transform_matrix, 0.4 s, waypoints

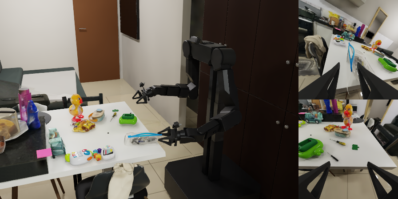R 439 -238 82, 93 -1 -37, -1 -100 1, 99. L 482 351 72, 96 -29 -2, -26 -89 37, 45. Camera 1034 1684 820, -32 -88 -34, -94 34 0
right matrix: 0.372 -0.007 0.928 0.439 0.005 -1.000 -0.009 -0.238 0.928 0.008 -0.372 0.082; gripper: 0.099
left matrix: 0.126 -0.257 0.958 0.482 0.344 -0.895 -0.285 0.351 0.930 0.366 -0.024 0.072; gripper: 0.045

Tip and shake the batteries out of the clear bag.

left matrix: 0.142 -0.261 0.955 0.487 0.352 -0.888 -0.296 0.339 0.925 0.379 -0.034 0.066
